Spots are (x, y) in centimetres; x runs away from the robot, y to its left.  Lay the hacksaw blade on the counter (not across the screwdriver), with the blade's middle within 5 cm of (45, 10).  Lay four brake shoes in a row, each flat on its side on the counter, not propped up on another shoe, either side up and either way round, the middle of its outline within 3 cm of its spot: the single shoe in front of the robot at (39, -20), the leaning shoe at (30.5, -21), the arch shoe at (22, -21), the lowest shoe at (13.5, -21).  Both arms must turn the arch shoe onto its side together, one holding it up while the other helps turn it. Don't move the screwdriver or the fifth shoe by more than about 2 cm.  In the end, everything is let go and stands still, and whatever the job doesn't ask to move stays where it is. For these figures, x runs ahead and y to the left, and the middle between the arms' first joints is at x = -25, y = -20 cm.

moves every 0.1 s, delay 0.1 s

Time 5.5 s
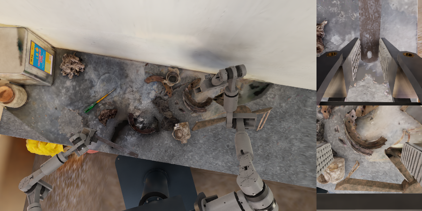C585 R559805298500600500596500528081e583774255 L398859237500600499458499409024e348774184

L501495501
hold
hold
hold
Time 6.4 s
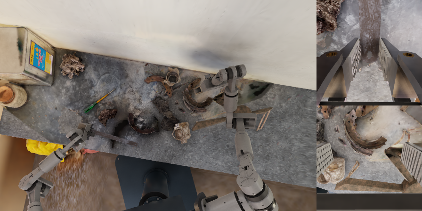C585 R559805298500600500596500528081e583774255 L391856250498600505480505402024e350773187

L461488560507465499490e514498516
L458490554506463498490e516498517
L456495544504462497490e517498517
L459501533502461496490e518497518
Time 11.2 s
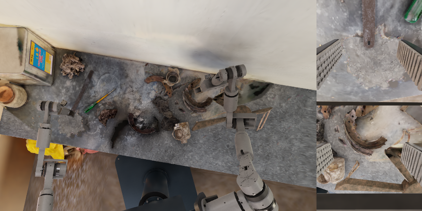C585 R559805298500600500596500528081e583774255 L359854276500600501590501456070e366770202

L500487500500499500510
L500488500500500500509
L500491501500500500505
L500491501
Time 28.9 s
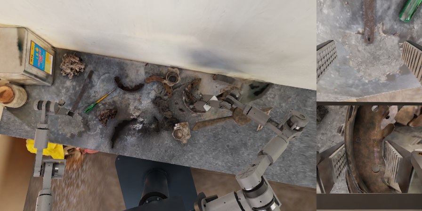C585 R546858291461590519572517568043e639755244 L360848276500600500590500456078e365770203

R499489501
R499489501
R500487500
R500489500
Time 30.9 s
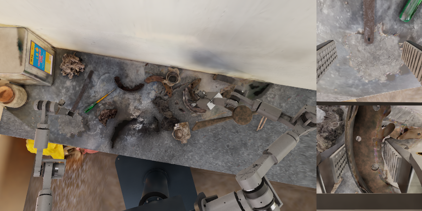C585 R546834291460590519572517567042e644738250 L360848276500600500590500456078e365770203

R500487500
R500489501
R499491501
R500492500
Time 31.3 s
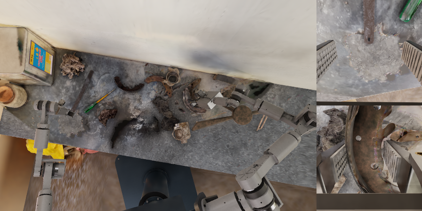C585 R545830291460589519572518567042e644735251 L360848276500600500590500456078e365770203

R500495500e500490504
Re499492504
hold
hold
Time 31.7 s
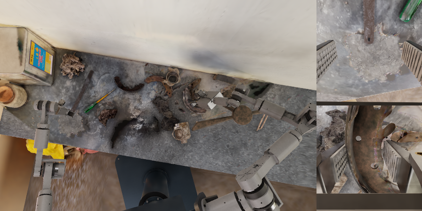C585 R545829291459589519572518567042e644733252 L360848276500600500590500456078e365770203

hold
R499501500
R498502499
R495505498
R494507497
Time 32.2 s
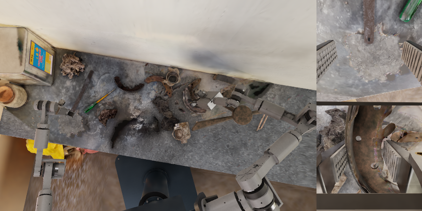C585 R545830291460590519571517568042e644734252 L360848276500600500590500456078e365770203

R491506496
R491505496
R493502498e495500505
R494501498e495498505
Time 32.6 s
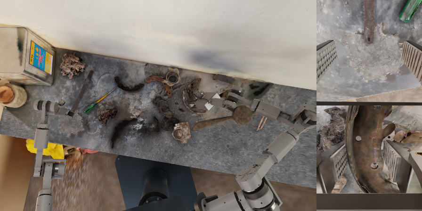C585 R542832289460590519571517568042e642737253 L360848276500600500590500456078e365770203

R493501498
R492501498
R494500498
R495500499
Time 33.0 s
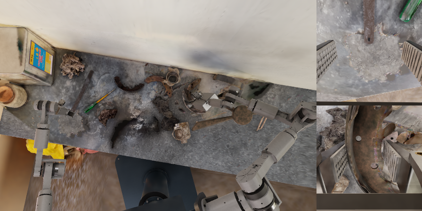C585 R539832289460590519571517568042e640738254 L360848276500600500590500456078e365770203

R494501499
R494501498
R494501498e495497505
R495501498e495496506
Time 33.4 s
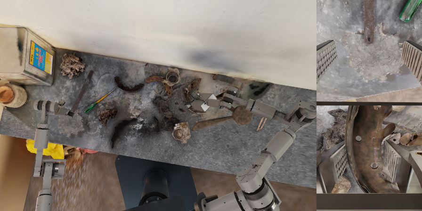C585 R537833289460590519571517568042e639739255 L360848276500600500590500456078e365770203

R497500499
R497499500
R497500499
R496500499
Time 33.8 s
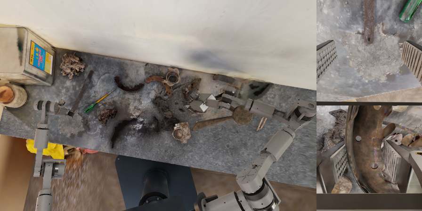C585 R536833289460590519571517568042e638738256 L360848276500600500590500456078e365770203

R497501499
R497500499
R497500499e497496505
R497500499e496495505
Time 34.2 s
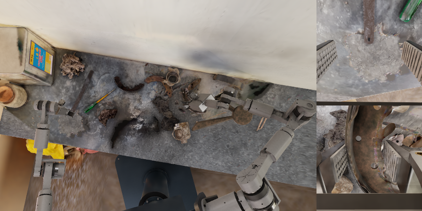C585 R535833288460590519571517568042e637738257 L360848276500600500590500456078e365770203

R497500500
R497501499
R498500499
R498500499
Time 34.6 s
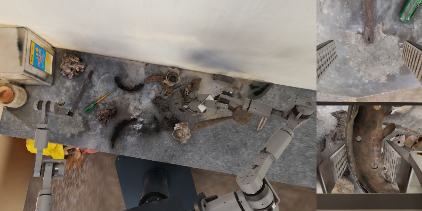C585 R534833288460590519571517568042e636738258 L360848276500600500590500456078e365770203

R498500499
R497500499e497496504
R497500499e496495505
R497500500
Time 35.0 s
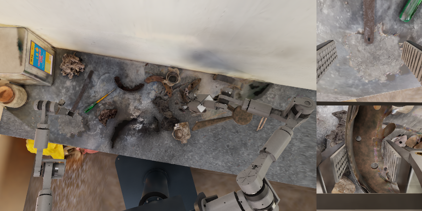C585 R533833288460590519571517568042e635737258 L360848276500600500590500456078e365770203

hold
hold
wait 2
R496500503501500500490e497503501
R486500514504499500490e490512502
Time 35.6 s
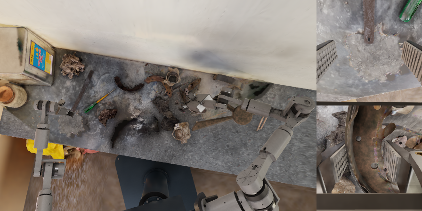C585 R533834288461590520571516568042e633739259 L360848276500600500590500456078e365770203

R472500527507498501490e480523504
R459499538509497502490e470532504
R449498544510497502490e460538504
R442498546511498502490e449542502
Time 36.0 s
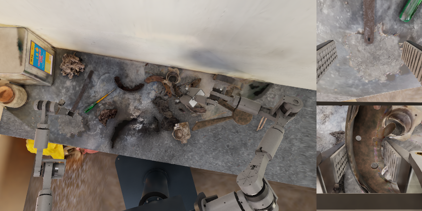C585 R518834304459586530569508572042e621750260 L360848276500600500590500456078e365770203

R437499543510498501490e439543499
R434501534507498500490e429541495
R433505522504498498490e422537491
R433510507501498496490e418530486
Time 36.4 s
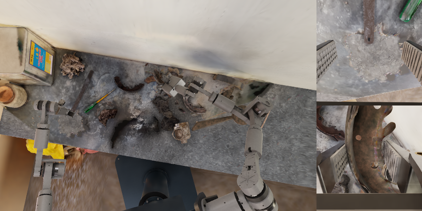C585 R493835320460583539566497575042e594766259 L360848276500600500590500456078e365770203

R434514490498497496490e417523480
R436517474495494495490e420516476
R440520460493493494490e424508473
R445520450492492493490e431502472
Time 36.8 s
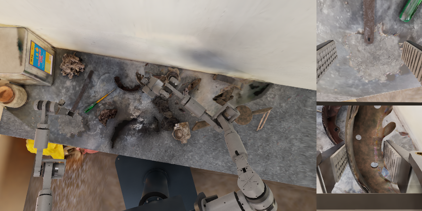C585 R468843312466589531560495580042e562773250 L360848276500600500590500456078e365770203

R452516445491491494490e441498472
R461513447492491495490e453496475
R472508458494493496490e467496481
R483504473496496498490e481497488
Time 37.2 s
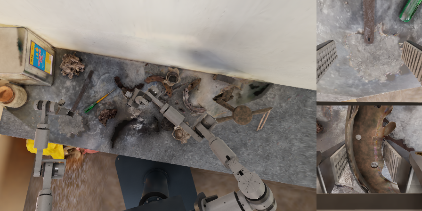C585 R452849290470594516549500587042e542773241 L360848276500600500590500456078e365770203

R493501490e493499495
R499500498
hold
hold
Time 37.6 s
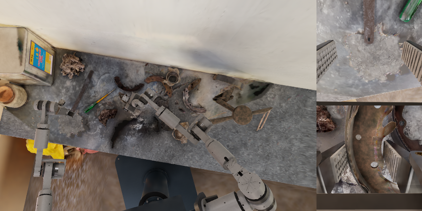C585 R451849289470594516548501588042e539772239 L360848276500600500590500456078e365770203

hold
R500503500
R499506500
R499511500
R500514500e504495510
R500514500e505494512
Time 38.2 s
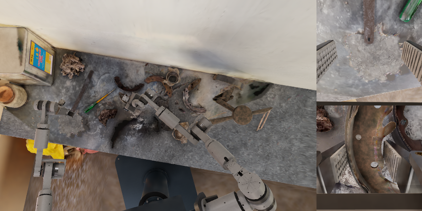C585 R450853289470594515549501587042e539772240 L360848276500600500590500456078e365770203

R501514503
R500514502
R500513500
R498511500
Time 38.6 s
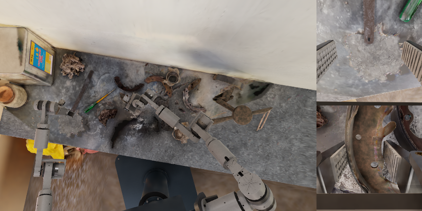C585 R451859290471594516548500587042e539770242 L360848276500600500590500456078e365770203

R498509501e498492508
R497507501e498490510
R499506504
R498506502
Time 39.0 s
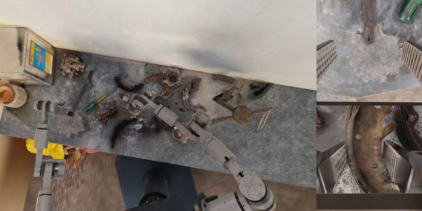C585 R449862291470594516548500587041e537767244 L360848276500600500590500456078e365770203

R498507501
R497507501
R497507502
R497507502e491489504
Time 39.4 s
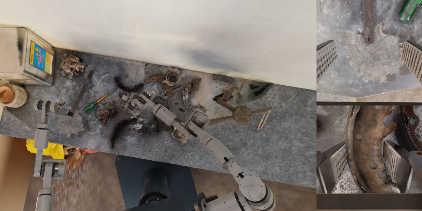C585 R448864292470594517549500587042e534764244 L360848276500600500590500456078e365770203

R497507501e491487504
R498507502
R497507501
R498506501
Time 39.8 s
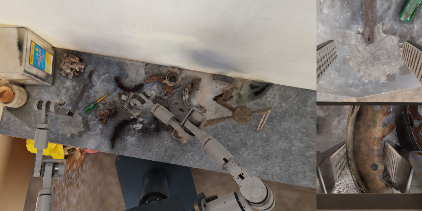C585 R446867293470594516549500587042e530760245 L360848276500600500590500456078e365770203

R499504501
R499502500500499500520
R500501500501499500520
R500500500501499500519
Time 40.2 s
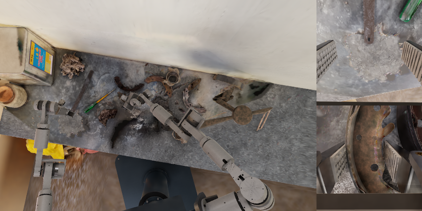C585 R446868293469594517548500588052e527758245 L360848276500600500590500456078e365770203

R500500499500500500509e498497501
Re497495501
R502501500
hold
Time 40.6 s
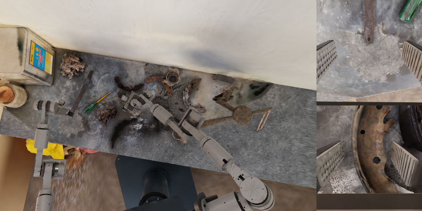C585 R446868293470594517548500588060e528758245 L360848276500600500590500456078e365770203

R500497500
R500494500
R500490501
R500488500
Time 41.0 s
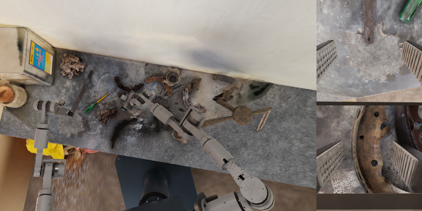C585 R446865293470594517548500588060e530759246 L360848276500600500590500456078e365770203

R500491500
R500491499500500500506
R500488499500500500506
R500490499500500500506
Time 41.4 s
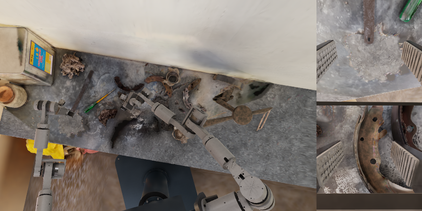C585 R446860293470594517548499588063e533760247 L360848276500600500590500456078e365770203

R500491499500500500510
R500489498500499500509
R500491499500499500507
R500491499499500500510
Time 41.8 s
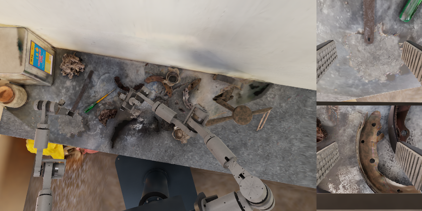C585 R446856294469594518548499588072e536761249 L360848276500600500590500456078e365770203

R500488498499500500508
R500491498500500500507
R500494498e503494507
R499494497e502493508
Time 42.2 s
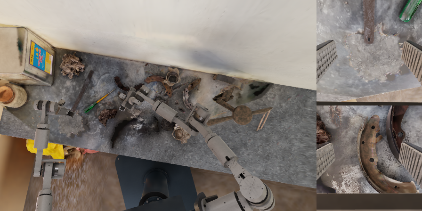C585 R446853293470594517549500587078e537761250 L360848276500600500590500456078e365770203

R501497499
hold
R500501498
R500501498
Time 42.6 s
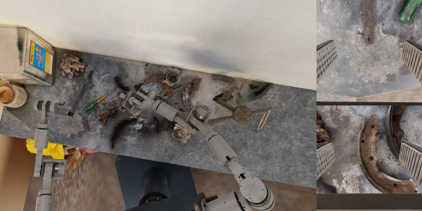C585 R446852293470594517548499587078e538760251 L360848276500600500590500456078e365770203

R500501497
hold
hold
hold
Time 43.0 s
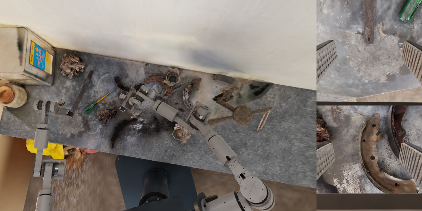C585 R446852293470594517548500588078e538760252 L360848276500600500590500456078e365770203

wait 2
R502501500498502501500e502501500
R507502499494508503500e509507501
R514504500488515506500e519514501
R524506502483522509500e530522500
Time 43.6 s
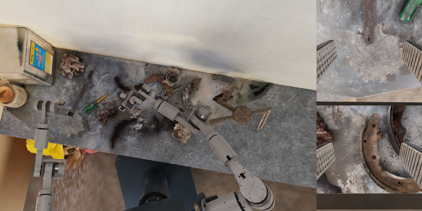C585 R449852293465593510561514578078e545764252 L360848276500600500590500456078e365770203

R535504508480530510500e541527499
R547502516477535511500e550530496
R559497525476538513500e558532491
R576494533477541513500e567532486
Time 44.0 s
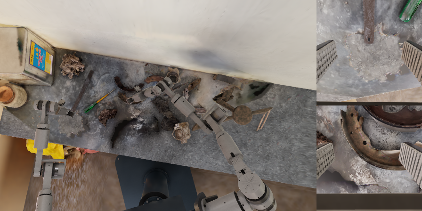C585 R466851298453588501583544535078e562774249 L360848276500600500590500456078e365770203

R593489539479543512500e573529481
R609483540481542511500e577524475
R621477536485540510500e579518471
R627470528488538508500e579510467
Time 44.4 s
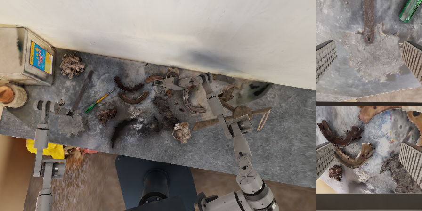C585 R508843314440579511573560467078e592783240 L360848276500600500590500456078e365770203

R626464516491534505500e576502465
R619459505494528503500e572495465
R607456494496523501500e566488466
R591457485497519498500e559484468
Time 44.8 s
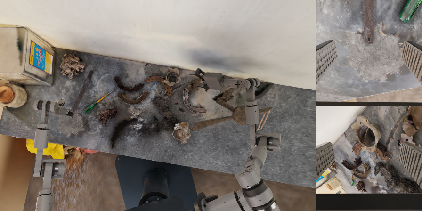C585 R557825317443577528546559433078e621783226 L360848276500600500590500456078e365770203

R574461479498515497500e551481471
R558466478499511496500e542481475
R542473479499508496500e533482481
R528481483499505497500e523486487
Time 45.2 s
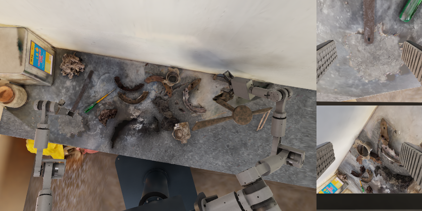C585 R582810308452580536535555424078e638777216 L360848276500600500590500456078e365770203

R516490490499502498500e513491493
R506496496e505496498
hold
hold
